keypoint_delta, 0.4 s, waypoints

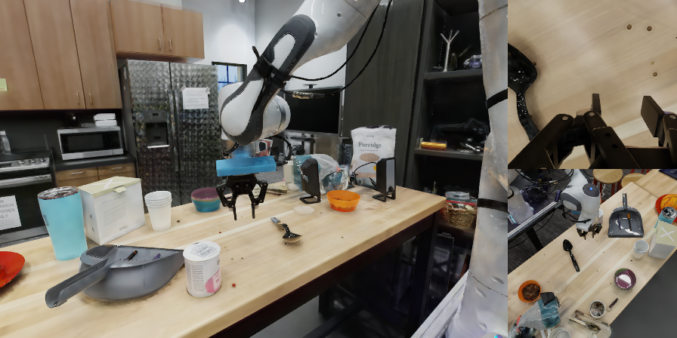R -33 295 667, 5 100 0, -99 5 -10, 46. Camera 385, -1 24 97, 100 2 0

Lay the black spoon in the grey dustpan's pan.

R627527558494502513485497488
